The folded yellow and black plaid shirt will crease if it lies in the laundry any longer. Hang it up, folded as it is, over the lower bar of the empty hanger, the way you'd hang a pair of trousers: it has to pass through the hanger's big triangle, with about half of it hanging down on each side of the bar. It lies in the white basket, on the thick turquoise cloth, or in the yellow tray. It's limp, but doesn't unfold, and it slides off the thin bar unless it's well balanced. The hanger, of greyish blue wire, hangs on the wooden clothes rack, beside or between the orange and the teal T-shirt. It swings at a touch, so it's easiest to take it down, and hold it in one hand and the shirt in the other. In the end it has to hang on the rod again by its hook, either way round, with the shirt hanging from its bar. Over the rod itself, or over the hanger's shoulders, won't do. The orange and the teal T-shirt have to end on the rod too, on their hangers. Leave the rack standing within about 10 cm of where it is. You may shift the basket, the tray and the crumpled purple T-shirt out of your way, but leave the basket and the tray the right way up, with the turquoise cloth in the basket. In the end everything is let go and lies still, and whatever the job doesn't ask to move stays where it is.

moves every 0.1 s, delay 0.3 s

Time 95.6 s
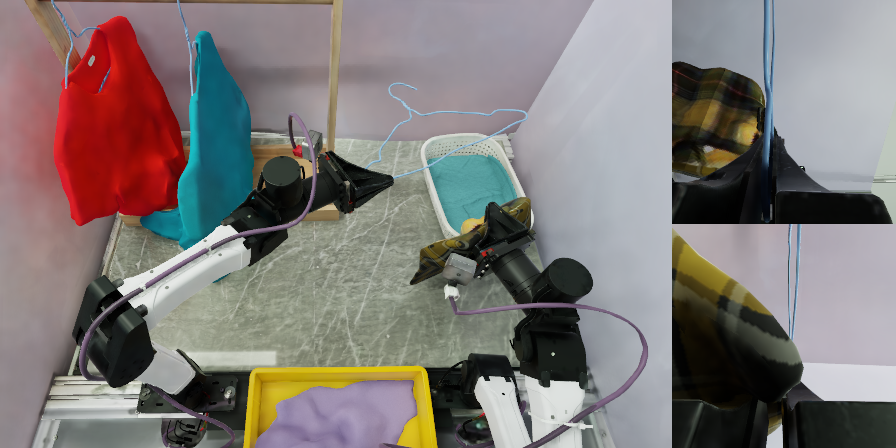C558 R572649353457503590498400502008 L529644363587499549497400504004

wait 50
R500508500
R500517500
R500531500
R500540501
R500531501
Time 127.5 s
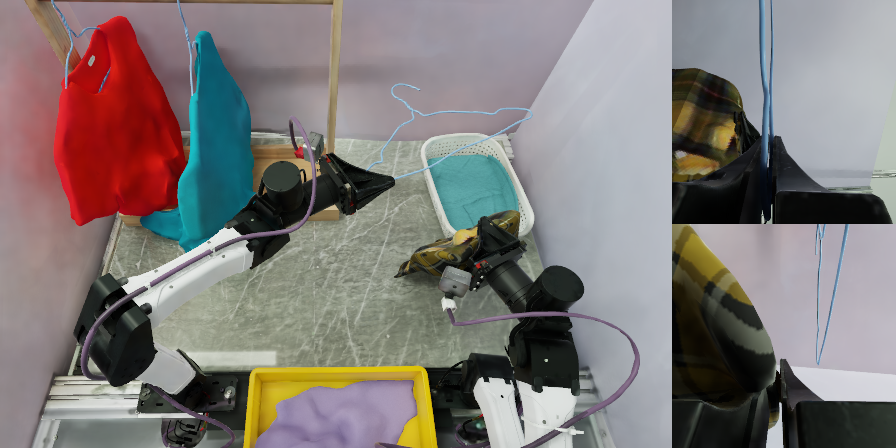C558 R571659351455508589497400508008 L530644363587495548493400501004

R505492506506504501492 L499497499498500503498
R506490505506504501492 L499497498498500503498
R506490505506504501492 L499497499498500503498
R506490506506504501492 L499496498
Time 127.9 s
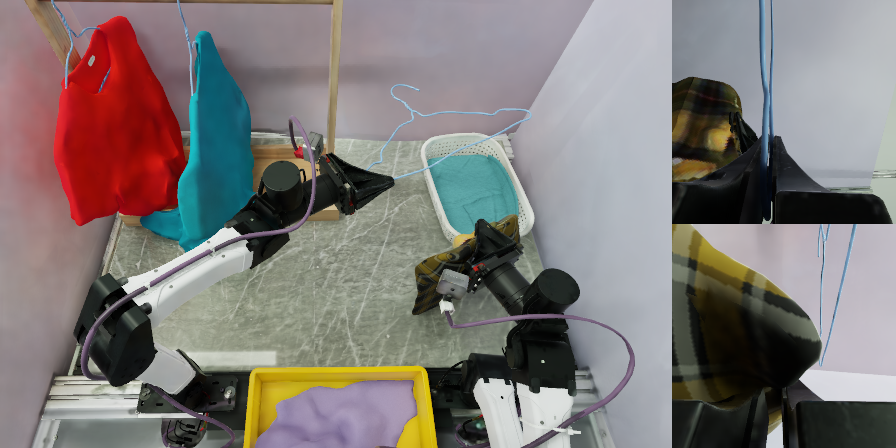C558 R570660351454508588497400508008 L530645363587495548494400501004

R506491505506504501492 L499497498
R504492504505503500492 L499498498
R502492502505502500492 L499499498
R501492501504500500492 L499496498
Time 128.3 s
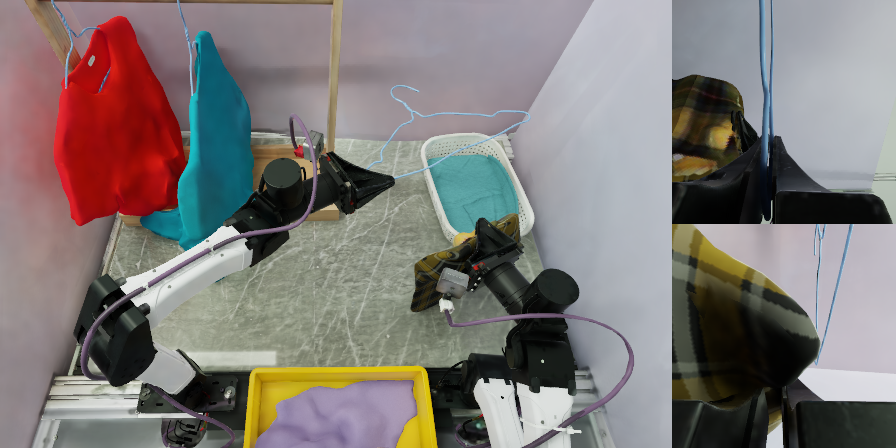C558 R571660352456506589498400506008 L530644363588498548496400503004

R501496500 L499495498
L499494498
L499494498
R498502499 L499495498
